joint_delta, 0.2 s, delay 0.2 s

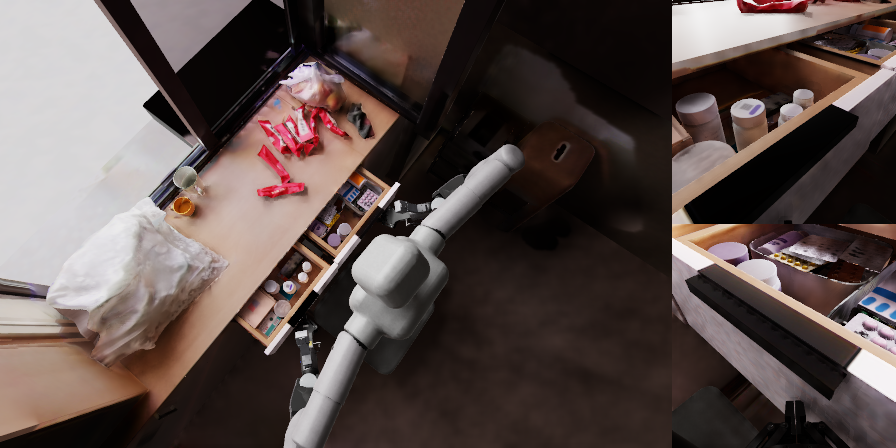R joints 45 105 -127 -123 33 -39 -10, 187 -242 74, 65 58 -48, 66 -75 -1, 0. L joints -49 104 131 -122 -33 -38 9, 186 242 73, 65 -59 -48, -67 -74 1, 0. Camera 62 206 1534, 17 -22 -96, -79 -61 0

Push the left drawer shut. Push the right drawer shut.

R517449611523624572568500 L449450419520379576434500
